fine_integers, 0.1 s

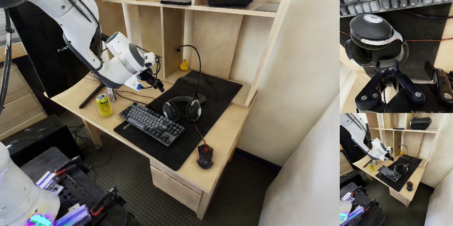R 678 29 145, 49 -21 -84, 23 97 -11, 56. Camera 91 -471 621, 62 45 -65, 58 -81 -2
67828,2901,14453,2545,25790,-2320,5604

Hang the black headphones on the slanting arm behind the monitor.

68691,2529,13014,2543,25799,-2317,5591
